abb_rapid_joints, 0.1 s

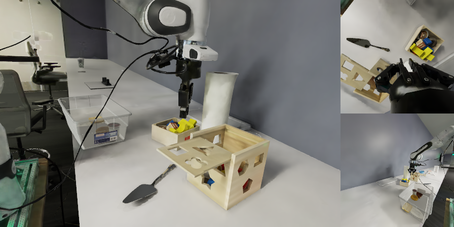R joints -1 0 -7 -122 1 121 30, 533 -72 151, -2 3 -100, 62 79 1, 28. Camera 209 -628 359, 42 85 -31, 90 -43 5
MoveAbsJ [-1.0,-0.1,-7.2,-121.6,1.1,121.4,30.4], vmax, fine, tool0;
g_MoveTo 27.7;

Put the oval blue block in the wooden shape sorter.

MoveAbsJ [1.0,0.1,-5.0,-122.7,-0.8,123.4,44.0], vmax, fine, tool0;
g_MoveTo 28.1;
